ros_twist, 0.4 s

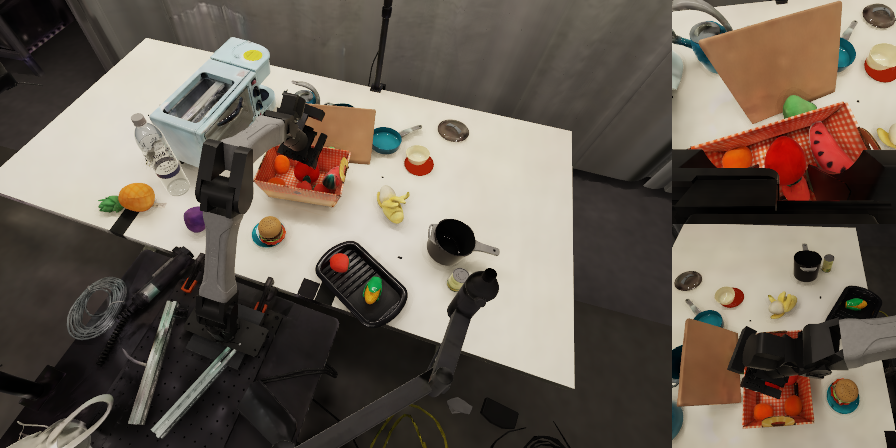R 524 12 98, 54 -10 -83, -17 -99 1, 74. Camera -144 -339 918, 51 19 -84, 34 -94 0

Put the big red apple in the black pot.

twist: {linear: {x: 0.000, y: 0.000, z: -0.020}, angular: {x: 0.01, y: 0.00, z: 0.00}}
gripper: {position: 0.074}
